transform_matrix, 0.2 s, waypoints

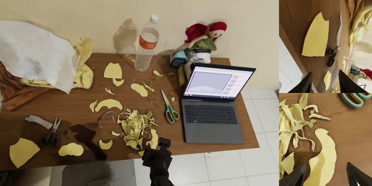R 242 -301 56, 57 -23 -79, -36 -93 1, 61. L 216 265 67, 81 -30 -50, 47 -18 86, 39. Camera 274 -135 693, 33 -19 -92, -13 -98 15
right matrix: 0.737 -0.362 0.571 0.242 -0.278 -0.932 -0.232 -0.301 0.616 0.012 -0.787 0.056; gripper: 0.061
left matrix: 0.346 0.470 0.812 0.216 0.938 -0.178 -0.297 0.265 0.005 0.865 -0.502 0.067; gripper: 0.039

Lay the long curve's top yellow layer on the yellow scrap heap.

right matrix: 0.768 -0.291 0.571 0.212 -0.236 -0.957 -0.171 -0.294 0.596 -0.004 -0.803 0.096; gripper: 0.090
left matrix: 0.356 0.472 0.807 0.217 0.935 -0.185 -0.304 0.265 0.006 0.862 -0.507 0.066; gripper: 0.041
